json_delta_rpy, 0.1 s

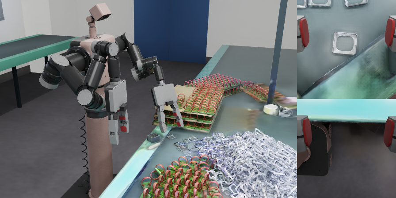R 350 -420 203, 4 2 -100, -1 -100 -2, 104. L 481 34 65, 35 -25 -90, -62 -79 -2, 106. Camera 949 -1678 898, -32 88 -34, 94 34 0

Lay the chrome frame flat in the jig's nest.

{"right": {"grip": 1.00}}
